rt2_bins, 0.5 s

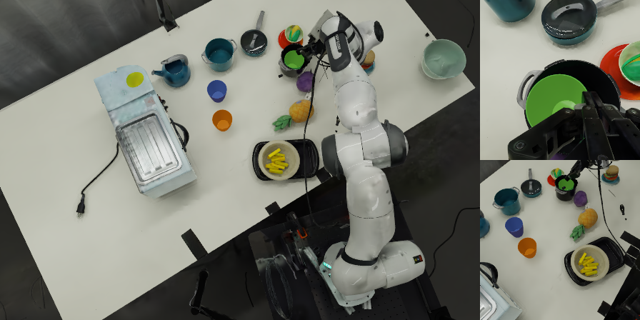R 804 -103 95, 39 51 -77, 63 -76 -19, 4. Camera 182 340 1389, 21 -7 -98, -30 -96 0

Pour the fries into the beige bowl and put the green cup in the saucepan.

0 128 128 128 128 127 128 200
